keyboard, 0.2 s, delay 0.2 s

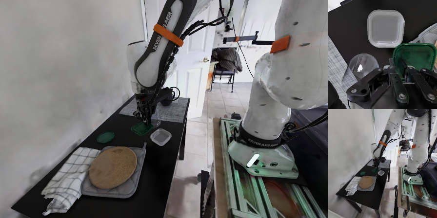R -95 377 476, 1 100 0, -63 0 -77, 14. Camera 479, -2 54 84, 100 4 0

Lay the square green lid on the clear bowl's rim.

> x14
